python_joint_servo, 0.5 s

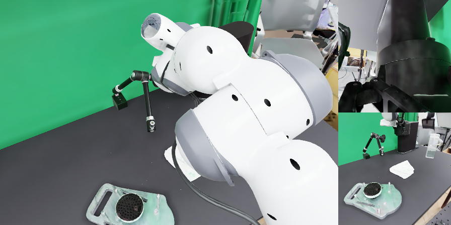R joints 27 39 -39 -93 -27 143 85, 758 -158 252, 28 -63 -72, 92 40 1, 84. Camera 79 272 871, 59 -27 -76, -42 -91 0
arm.servo_j([0.478, 0.683, -0.674, -1.628, -0.472, 2.497, 1.487])
arm.gripper.move(0.084)

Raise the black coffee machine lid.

arm.servo_j([0.447, 0.674, -0.689, -1.642, -0.471, 2.528, 1.448])
arm.gripper.move(0.085)
